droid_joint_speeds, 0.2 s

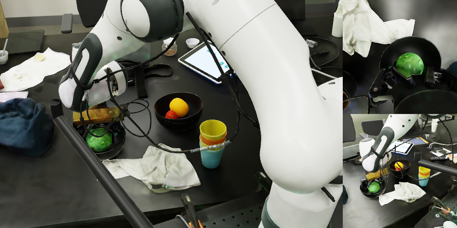R joints 29 53 -4 -97 6 149 30, 584 287 34, -1 1 -100, 13 99 1, 79. Camera -334 364 824, 75 -26 -60, -32 -95 1

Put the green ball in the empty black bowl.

[0.01, 0.01, -0.01, 0.00, 0.02, 0.01, -0.01, 0.54]
